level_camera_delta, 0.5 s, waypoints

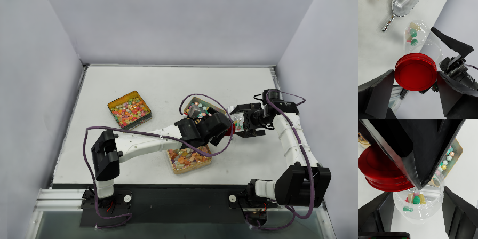R 242 770 450, -31 88 35, -14 -40 90, 73. L 187 729 403, 44 62 64, 42 -78 47, 64. Camera 943, 1 86 52, 100 -1 0

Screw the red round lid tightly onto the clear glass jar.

R499501500501500500459 L499492506503498498459
